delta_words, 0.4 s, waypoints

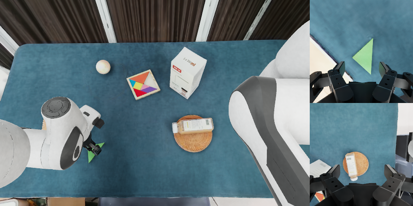R 246 552 206, 2 100 0, -5 0 -100, 85. L -265 813 184, -5 100 -7, 84 0 -55, 66. Camera 871, -1 91 41, 100 2 0

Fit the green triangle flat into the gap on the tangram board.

L down 41 near 1 tipaway 0
